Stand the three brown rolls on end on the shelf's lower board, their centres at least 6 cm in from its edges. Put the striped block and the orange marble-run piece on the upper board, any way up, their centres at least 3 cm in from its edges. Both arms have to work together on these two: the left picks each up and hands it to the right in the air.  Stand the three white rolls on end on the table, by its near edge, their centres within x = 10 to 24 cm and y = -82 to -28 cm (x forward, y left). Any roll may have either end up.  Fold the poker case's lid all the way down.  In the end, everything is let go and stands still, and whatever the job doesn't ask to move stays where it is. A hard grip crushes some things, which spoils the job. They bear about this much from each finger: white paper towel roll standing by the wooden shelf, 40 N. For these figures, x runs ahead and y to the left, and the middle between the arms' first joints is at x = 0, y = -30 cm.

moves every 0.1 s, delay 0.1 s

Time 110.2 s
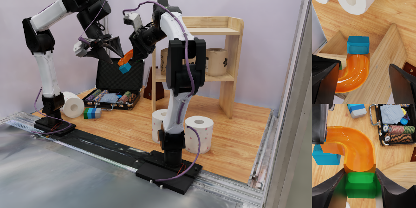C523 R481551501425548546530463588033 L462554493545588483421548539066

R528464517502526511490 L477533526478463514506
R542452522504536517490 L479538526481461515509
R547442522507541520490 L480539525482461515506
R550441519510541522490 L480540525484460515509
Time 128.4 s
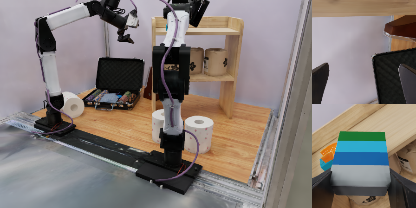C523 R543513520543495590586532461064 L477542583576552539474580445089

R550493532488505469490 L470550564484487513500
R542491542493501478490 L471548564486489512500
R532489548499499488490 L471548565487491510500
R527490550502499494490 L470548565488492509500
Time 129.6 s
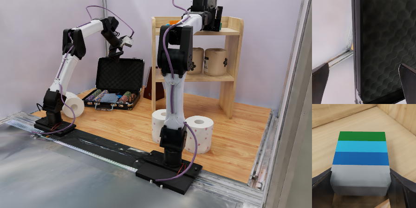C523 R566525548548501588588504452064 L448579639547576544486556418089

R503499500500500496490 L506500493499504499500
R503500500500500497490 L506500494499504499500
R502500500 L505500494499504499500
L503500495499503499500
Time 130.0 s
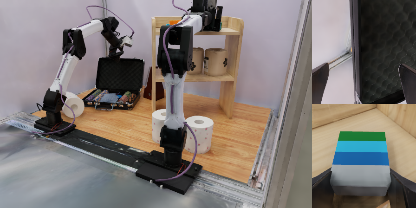C523 R567525548548500588588502453064 L449579639549576543484556419089

L500500496
L499500497
L498500498
L498498499
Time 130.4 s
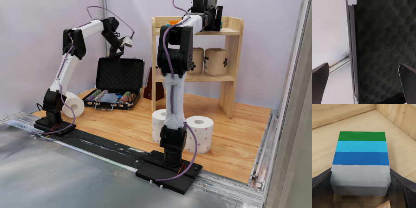C523 R567525548547499588588501453064 L450580638551576541483555418089

L498497499
L498498500
L498499500
hold
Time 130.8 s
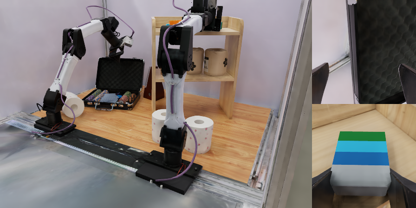C523 R567525548547499588588501453064 L450579638551576541483555418089

hold
hold
hold
hold
R499495497499500500516 L503512511502500500500
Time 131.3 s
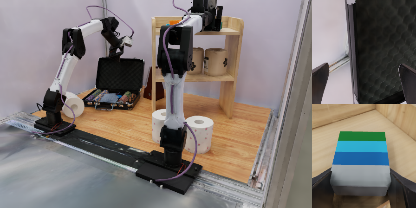C523 R567525548547499588588501453064 L450579637551576541483555418089

R498489495499501500516 L506525520
R498494494498501500525 L507533524
R498498493498501501512 L507535526
R497504492497501501507 L506537522501499500500
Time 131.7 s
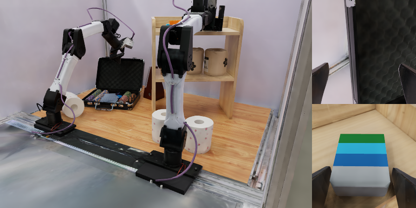C523 R567525548547500588588501453084 L451582640551575542483556419089

R496508491496501501500 L504536517
R493507484496501502500 L502531511
R489506479495501502500 L500526507500498501500
R485501472496500501500 L499523504
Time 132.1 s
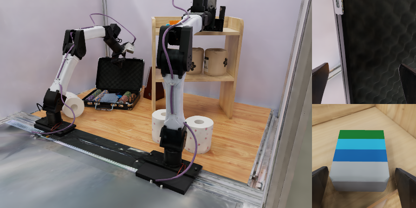C523 R566526545547501588588501453088 L452592642551576541482555418089

R482497468497498501500 L498515502500498500500
R482499461496497501500 L497509498
R483502456496496502500 L496509495498498501500
R491500444498499501500 L493510486494497503500
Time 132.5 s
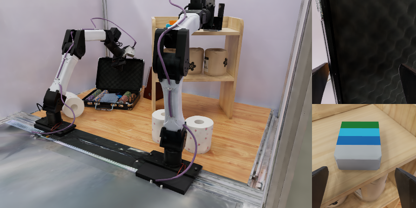C523 R562522536547500588588501453088 L452594642551575542483557420090

R499497434500502500500 L489511476490497505500
R501499452 L486503465490497505489
R498502475 L482496456489496505488
R496510498496497502500 L481490447491496503479
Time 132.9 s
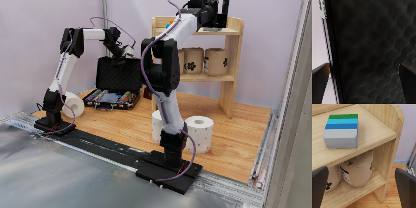C523 R561515515550492586587501450088 L451590638552574543483559421080

R498519508493497503500 L482490442492495503486
R500520508493498503500 L482498438493495503479
R500517506494499503500 L482505436492495503487
R499508501497499501500 L483513440494495502480
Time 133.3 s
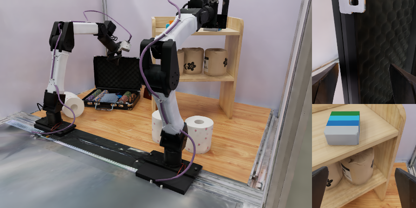C523 R562520518548498588588501452088 L448583623553573543483558420060

R498500499 L485519444496495502488
R498497499 L488523452504494500491
R499496498 L492521459512494497500
R500496498 L493522464519494494500
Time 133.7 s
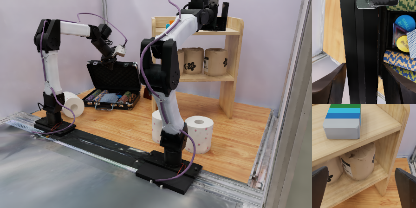C523 R561522518547501588588501453088 L443588601551576540482554418045

R500496498 L494521469523494492500
R500496498 L495523476524494491500
R500496498 L497526481524494491500
R500496498 L498525488521495492505
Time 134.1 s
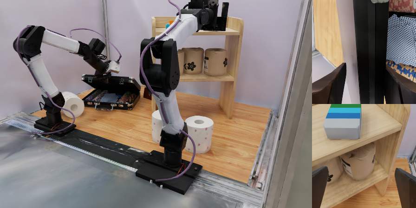C523 R561522518547501588588500453088 L438604581553569549483566427045

R500496499 L499523493518495493505
R500497499 L500516499515495494506
R500498500 L500512501514494495500
R501498500 L499508500511494496500
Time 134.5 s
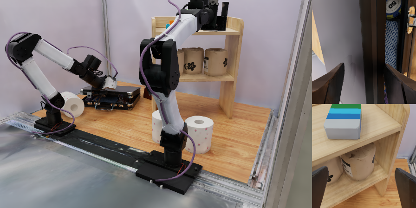C523 R561521518547500588588500453088 L436617574554565553482571432050

R501498500 L497507497509494497500
L490511489503494502500
L483519480497494507500
L483502482497493506505
